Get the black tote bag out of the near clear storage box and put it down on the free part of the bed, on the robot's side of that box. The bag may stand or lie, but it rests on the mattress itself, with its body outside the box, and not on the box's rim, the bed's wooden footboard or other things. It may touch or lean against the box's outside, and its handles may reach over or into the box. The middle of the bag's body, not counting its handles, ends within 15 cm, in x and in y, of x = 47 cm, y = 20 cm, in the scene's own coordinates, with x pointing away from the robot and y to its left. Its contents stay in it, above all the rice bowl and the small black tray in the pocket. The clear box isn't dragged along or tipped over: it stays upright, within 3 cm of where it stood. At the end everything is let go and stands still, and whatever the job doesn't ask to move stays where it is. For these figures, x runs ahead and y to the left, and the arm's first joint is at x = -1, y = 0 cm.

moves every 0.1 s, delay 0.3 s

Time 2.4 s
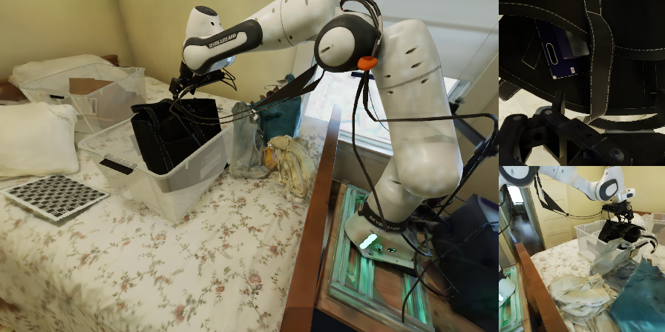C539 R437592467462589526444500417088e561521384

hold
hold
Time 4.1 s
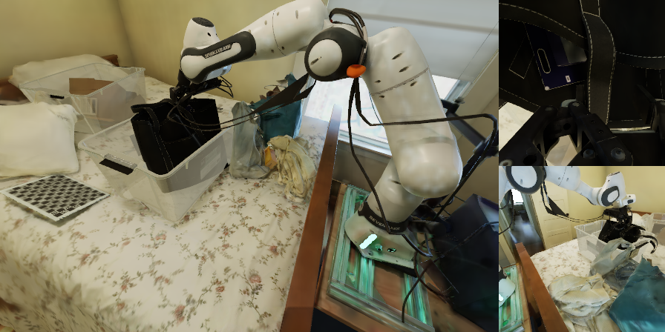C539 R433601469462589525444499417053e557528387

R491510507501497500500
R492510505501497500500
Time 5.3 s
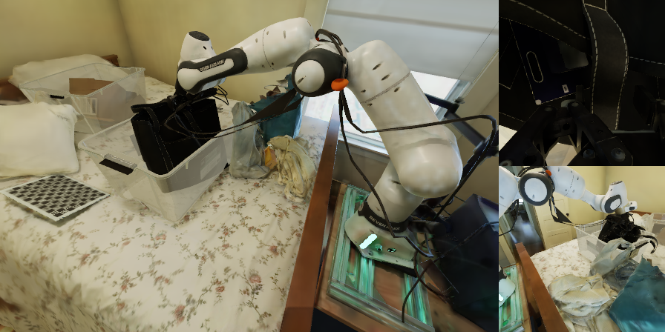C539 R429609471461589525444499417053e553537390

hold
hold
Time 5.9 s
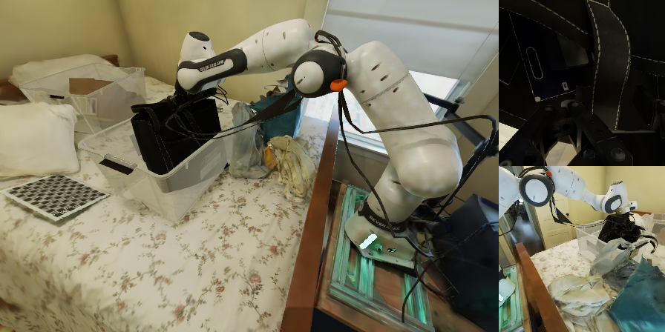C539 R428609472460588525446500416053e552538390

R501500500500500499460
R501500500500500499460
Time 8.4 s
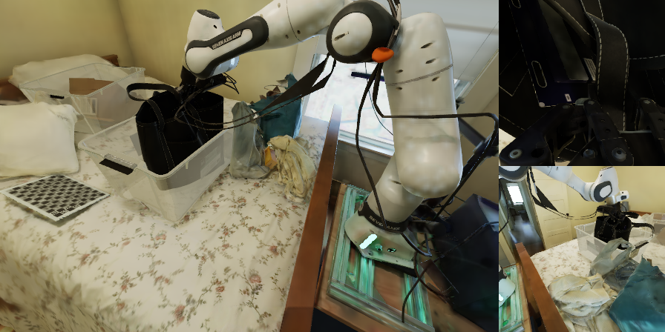C539 R441593456462590522451501413029e565515381

R505427483500494504490
R502425485500494505490
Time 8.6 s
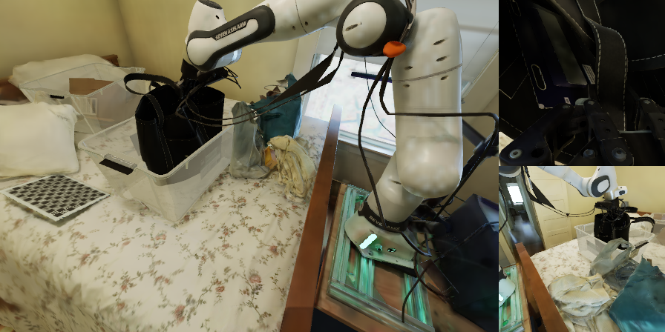C539 R442584452462590521455501411029e569510378

R499423487500494505490
R499416486500493505490
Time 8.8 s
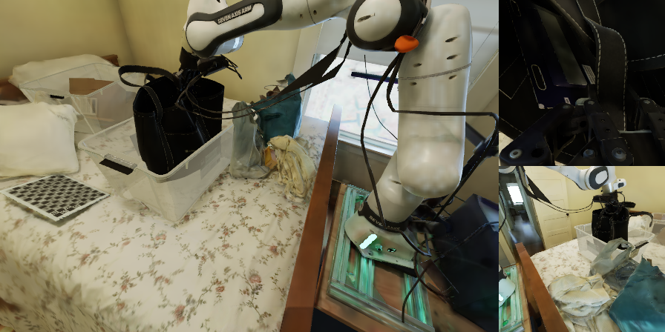C539 R443575448461590519459501409029e571508376

R499430491500495505490
R499425490500494506490
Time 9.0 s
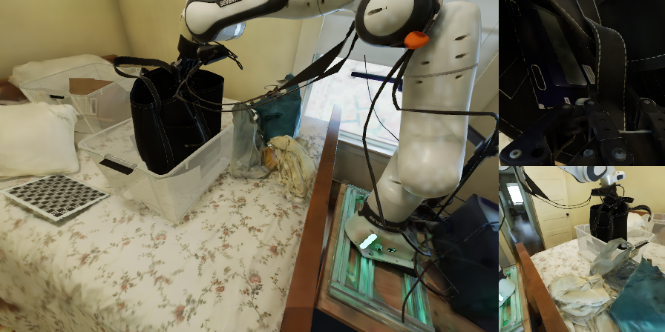C539 R443569446461590518461501408029e573506375

R502422488500494505490
R504415486500493505490
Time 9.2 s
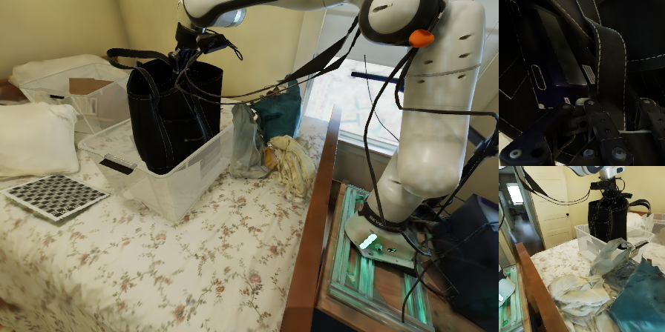C539 R443559443460590516465501406029e574505374

R503429490500496506490
R506429490500496506490
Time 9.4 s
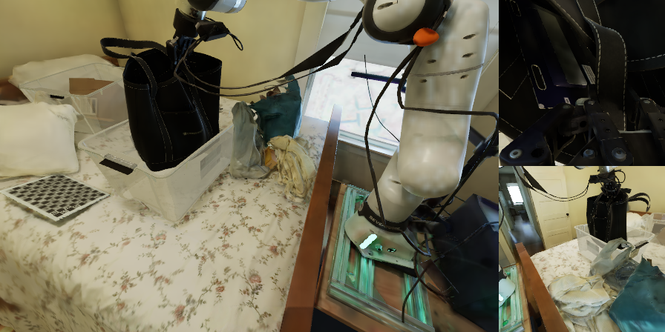C539 R443552441460591514468501405029e574505373

R509431490500496506490
R510436491500496505490
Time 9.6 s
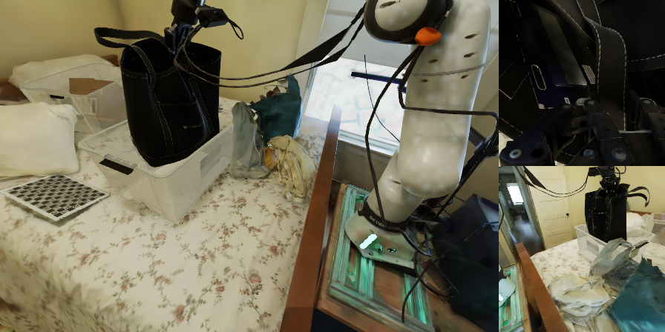C539 R444545438460591513470501404029e575504373

R509439492500497506490
R506452497500499506490
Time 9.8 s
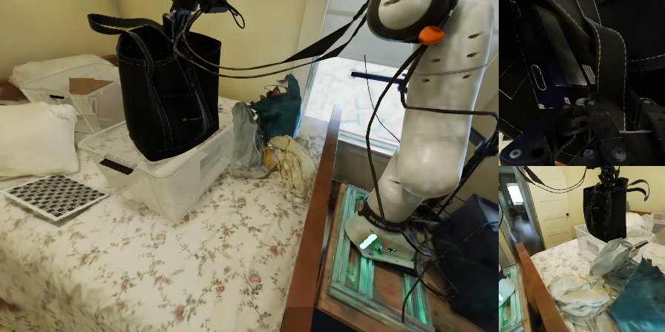C539 R445537436459590513473501404029e575504372

R502465500500500506490
R500475503500500505490
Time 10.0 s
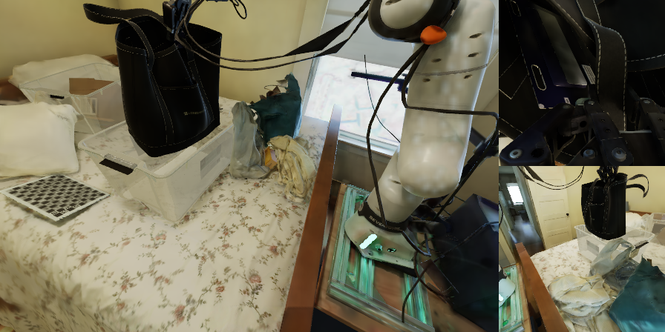C539 R447529434459591511475501403029e576503372

R499479504500500505490
R499479504500501505490
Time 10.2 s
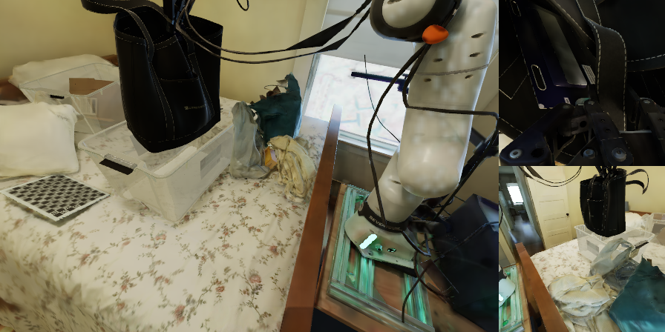C539 R448526433459590511476501403029e576503371

R498479505500501506490
R498481504500501506490
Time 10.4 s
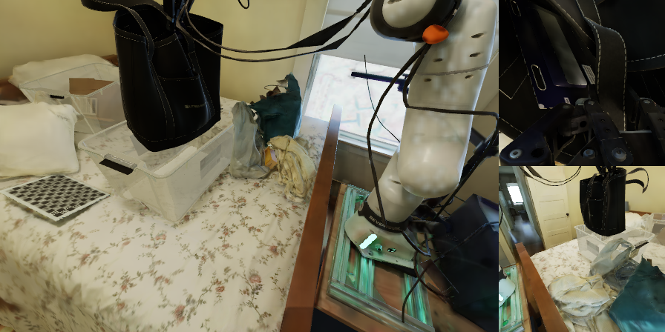C539 R448526433459591511476501403029e576503371

R498486503500501504490
R498492502
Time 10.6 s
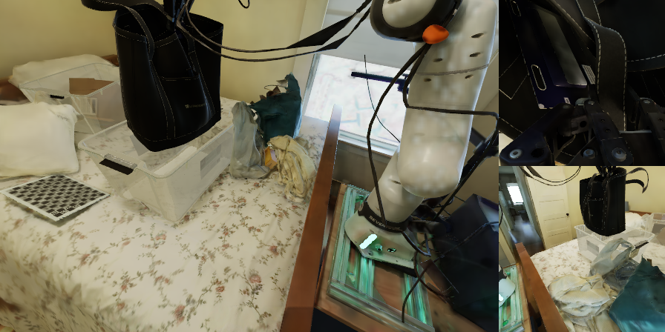C539 R448525433458590511476501403029e576503372

R498497500
hold
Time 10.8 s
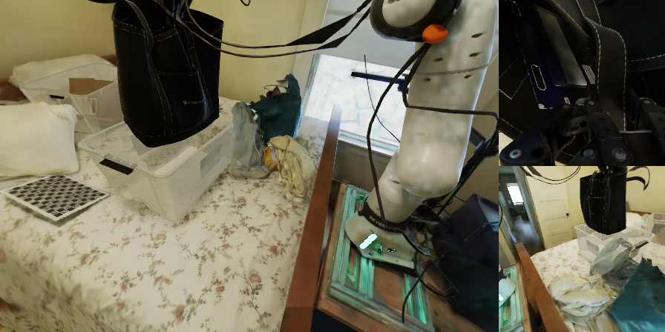C539 R448521434456589511476500403029e576503372

R499502500
R499502500
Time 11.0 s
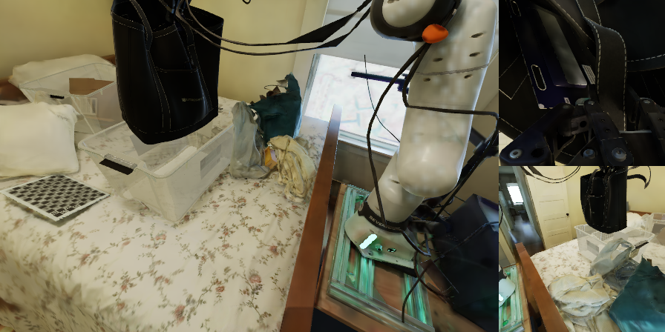C539 R448520434455589511475500403029e576503372

R500502501
R500503500
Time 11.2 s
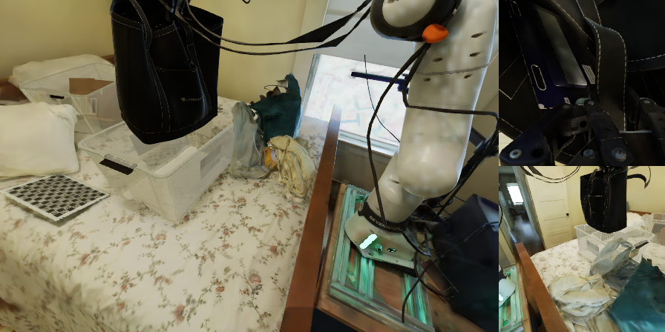C539 R448520434455589511476500403029e576503372

R500503500
R501502500
